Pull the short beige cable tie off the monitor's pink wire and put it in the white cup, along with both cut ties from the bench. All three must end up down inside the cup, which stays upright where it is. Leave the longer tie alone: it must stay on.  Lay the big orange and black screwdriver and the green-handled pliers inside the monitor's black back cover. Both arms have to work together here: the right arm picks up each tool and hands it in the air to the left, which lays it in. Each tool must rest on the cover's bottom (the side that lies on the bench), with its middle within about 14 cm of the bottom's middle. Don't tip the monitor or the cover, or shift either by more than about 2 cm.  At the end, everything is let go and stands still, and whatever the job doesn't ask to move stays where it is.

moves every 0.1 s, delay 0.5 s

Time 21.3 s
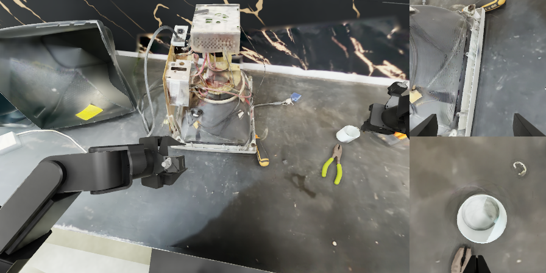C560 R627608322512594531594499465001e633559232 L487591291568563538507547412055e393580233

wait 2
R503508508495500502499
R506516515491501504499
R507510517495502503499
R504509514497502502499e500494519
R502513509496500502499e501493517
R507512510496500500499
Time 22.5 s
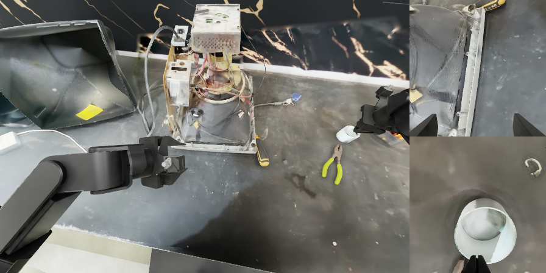C560 R628617324506598519594501466001e632559239 L487591291568563538507547412055e393580233

R501504504
R505501505
R503501505
R501501505
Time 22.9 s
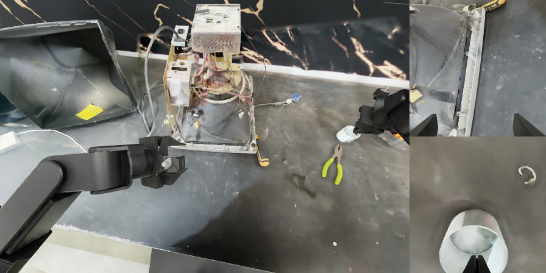C560 R630620326506598517594500465001e632558242 L487591291568563538507547412055e393580233

R500498505
R499497505e501495506
R498497506e501495506
R501495505
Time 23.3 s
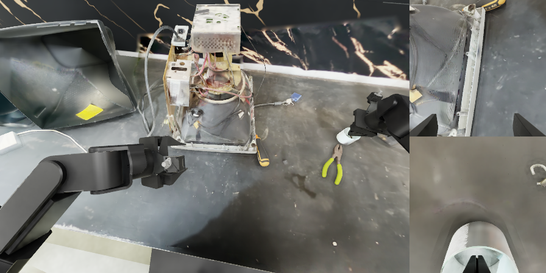C560 R630623325506598516594500465001e632558243 L487591291568563538507547412055e393580233

R505492506
R504494504
R503496502
R503498501
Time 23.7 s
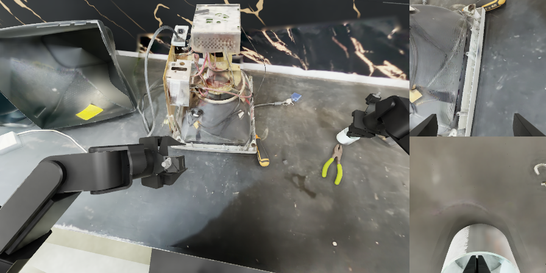C560 R629625325505599516594501465001e632558243 L487591291568563538507547412055e393580233

hold
hold
hold
R500500500499500500514
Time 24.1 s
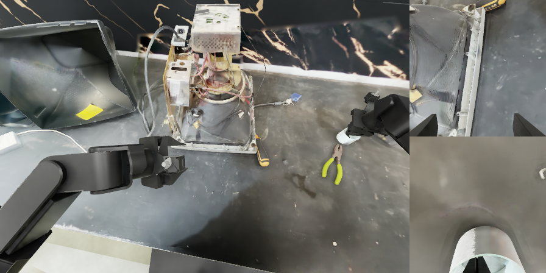C560 R629624327506598517594501465001e632558244 L487591291568563538507547412055e393580233

R500500500499500500513
R500500500500500500510
hold
R500501498
R499502498
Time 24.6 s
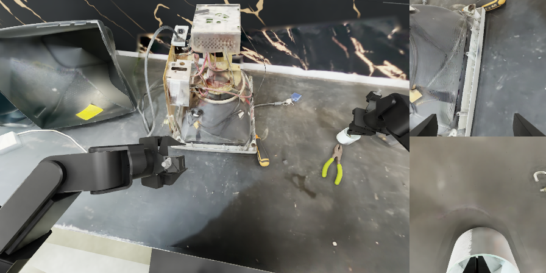C560 R630623327506598517594500465003e632557244 L487591291568563538507547412055e393580233

R499491498
R498480499
R505477503500500500500
R509481505499501501500
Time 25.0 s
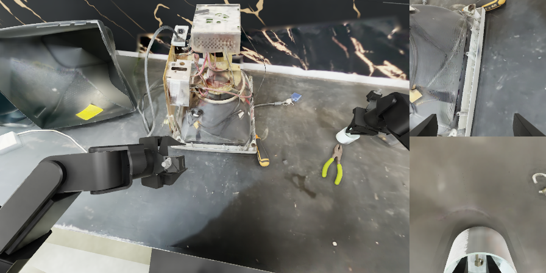C560 R630623327506598517594500465013e633556244 L487591291568563538507547412055e393580233

R519491511498505502500
R527501513496507503500e499489520
R527507511495508503500e498489522
R518507505496504500500
R512507504497504501500
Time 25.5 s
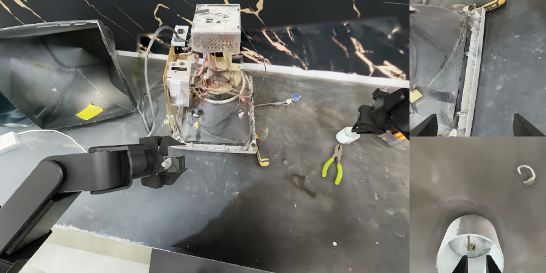C560 R631617326506599514593499464013e634554245 L487591291568563538507547412055e393580233

R508509505497503502500
R507508508498503502500
R500510508498502503500
R497511507498501503500e495498514
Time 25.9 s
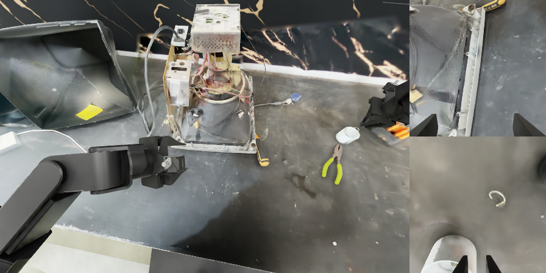C560 R641617330505599509590499457013e634550251 L487591291568563538507547412055e393580233

R496510506e496497512
R496508505
R496510503
R494510504
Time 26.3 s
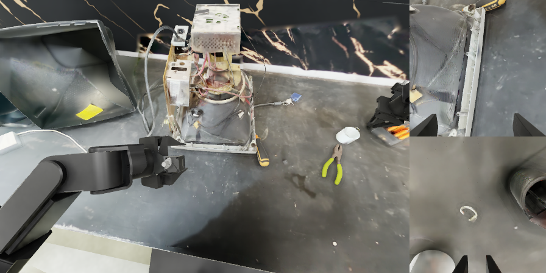C560 R647618331505600506589498454013e633549254 L487591291568563538507547412055e393580233

R491508505
R488506506
R489504506
R489503506
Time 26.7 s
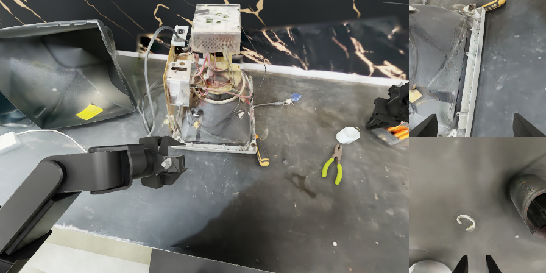C560 R648620331505600505588498453013e632548257 L487591291568563538507547412055e393580233

R489503506
R489503506
R491503505
R495502502
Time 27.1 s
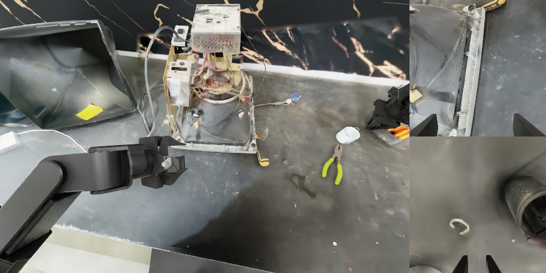C560 R649622331505600504588498452013e632549257 L487591291568563538507547412055e393580233

hold
hold
hold
R500503502500500500518
R501505503500500500518
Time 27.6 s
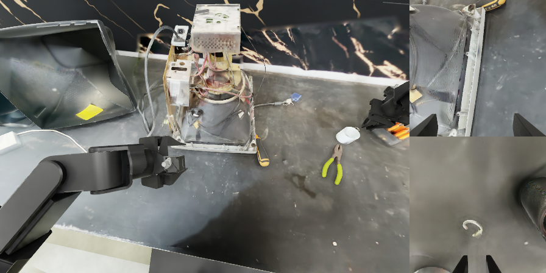C560 R646623332503600505588499453013e631549258 L487591291568563538507547412055e393580233

R501507504500501500510
R501505502
R501505501
R502506502
R502508503
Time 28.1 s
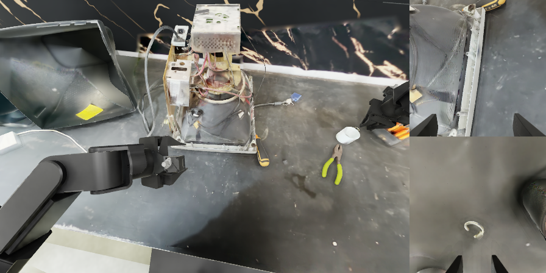C560 R646623333503600505588500453029e631550258 L487591291568563538507547412055e393580233

R501505502
R502505501e498496506
R503505502e498496507
R505505501
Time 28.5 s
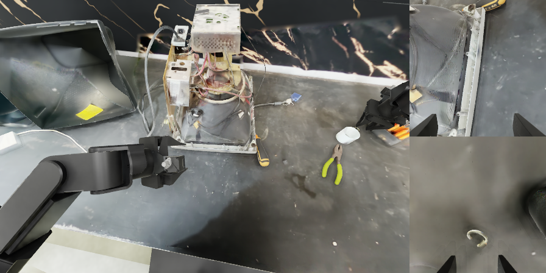C560 R646625334503600505588500453030e630550260 L487591291568563538507547412055e393580233

R504506500
R501509500
R500507500
R501506499
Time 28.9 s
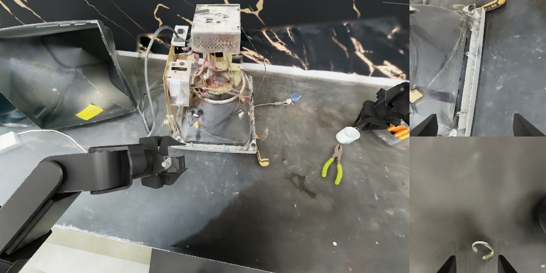C560 R646628335502600505588501453030e629551262 L487591291568563538507547412055e393580233

R502506500
R501506499
R500506498
R500500500500500500500
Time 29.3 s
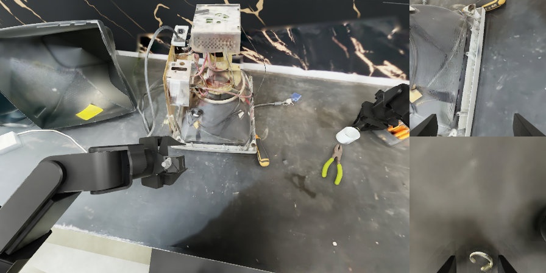C560 R646630335502600505588501453030e628551264 L487591291568563538507547412055e393580233

hold
hold
hold
R501500500500500500470
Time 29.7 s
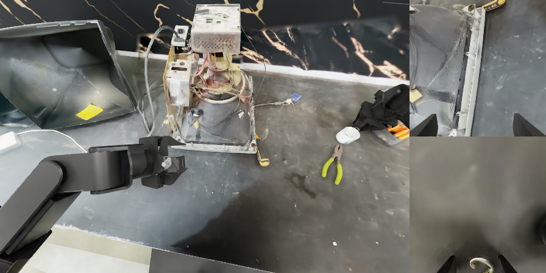C560 R647630336502600506588501452030e627551265 L487591291568563538507547412055e393580233

R501500500500500500470
R501501499500500500483
R501501499500500500485
R500501499500500500485
R501501499500500500485
R497488497
